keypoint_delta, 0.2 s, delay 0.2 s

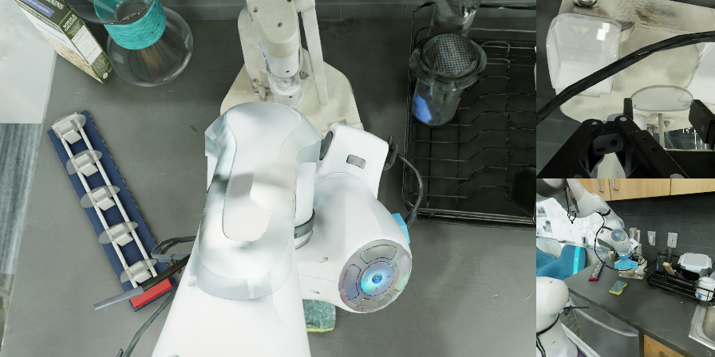R -44 784 294, -24 75 61, -93 1 -37, 57. Camera 888, -10 95 31, 99 10 0

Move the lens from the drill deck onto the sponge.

R523498434421498475505497488
